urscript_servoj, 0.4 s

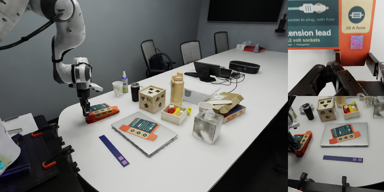R joints 2 46 26 -122 -44 148 -112, 412 267 73, -11 -9 -99, -9 -99 11, 49. Camera 123 -661 629, 57 69 -44, 77 -64 -2
servoj([0.0316, 0.7993, 0.4550, -2.1337, -0.7726, 2.5833, -1.9625])
rq_move(114)

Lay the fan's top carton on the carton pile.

servoj([0.0919, 0.8759, 0.4024, -2.0559, -0.8216, 2.6084, -1.9266])
rq_move(142)
